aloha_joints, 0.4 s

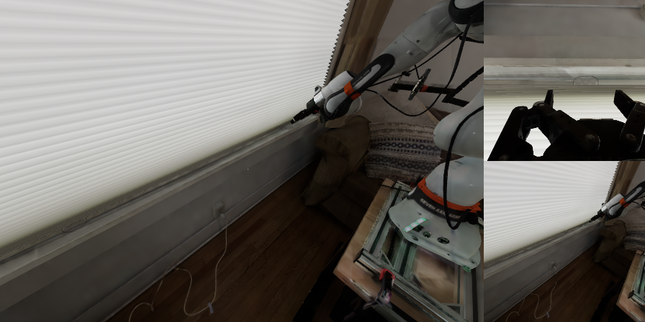R joints -55 30 31 -132 -21 190 -11, 625 -192 408, 59 1 -81, -2 100 0, 88. Camera 161 691 813, 56 -57 -60, -68 -73 6
[-0.958, 0.517, 0.545, -2.297, -0.373, 3.313, -0.188, 1.00]

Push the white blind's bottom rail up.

[-0.784, 0.596, 0.414, -2.220, -0.338, 3.351, -0.176, 1.00]
